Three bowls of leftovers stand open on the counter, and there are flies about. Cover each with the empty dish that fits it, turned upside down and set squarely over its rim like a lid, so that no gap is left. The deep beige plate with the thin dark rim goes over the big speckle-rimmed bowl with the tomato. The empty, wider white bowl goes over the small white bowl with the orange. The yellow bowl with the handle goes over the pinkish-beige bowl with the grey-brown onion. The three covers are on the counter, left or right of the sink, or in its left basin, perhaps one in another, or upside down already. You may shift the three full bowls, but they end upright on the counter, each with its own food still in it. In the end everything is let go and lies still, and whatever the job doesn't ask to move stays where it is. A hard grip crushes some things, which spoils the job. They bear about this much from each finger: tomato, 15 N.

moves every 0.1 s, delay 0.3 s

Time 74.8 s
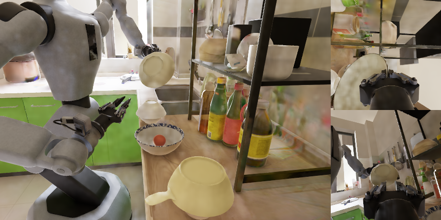C520 R463555434544465583590520461026e348546365 L496518507539488409504401514006e420450598

R505491513516499503500 L508499447476498507495
R505490513516499502500 L511498451477497507495
R505491512515499502500 L515498457480496507495
R505492512515498503500e508513515 L516497460482496508495e492594466
R504494509512499503500e507509509 L512497470487497506495e488573468
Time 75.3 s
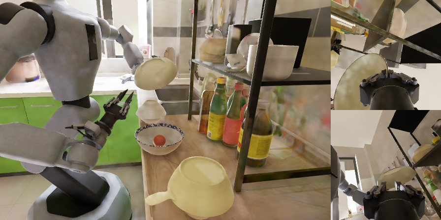C520 R465549441544444571589534471025e351555373 L499522478544459420516416552006e427500606

R502496508508499501500 L511494482489496504495
R502498504504500501500 L506493492494498502495
R502499501 L500492497496500500495
L499492501
L498491501
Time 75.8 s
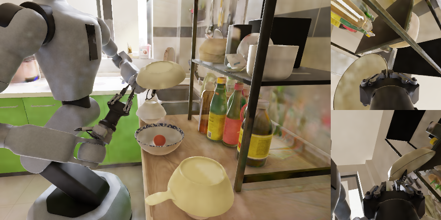C520 R467546447544432559589542481025e354561380 L506524461554449433521431569006e425537593

L497491500
L497491500
L498493500
L499496500
L500497500
